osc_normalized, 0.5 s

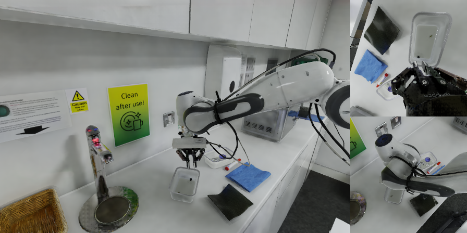R 635 180 84, -9 -8 -99, 75 66 -12, 22. Camera 165 658 555, 74 -59 -33, -62 -78 1

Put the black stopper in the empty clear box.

[0.002, 0.007, 0.000, 0.010, 0.001, 0.002, 0.49]
